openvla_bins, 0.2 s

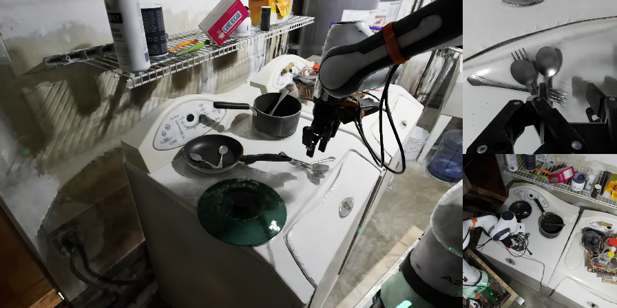R 249 -8 788, -3 84 55, -81 30 -51, 51. Camera 548, 2 -81 -58

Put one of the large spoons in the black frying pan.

129 136 133 128 128 129 147
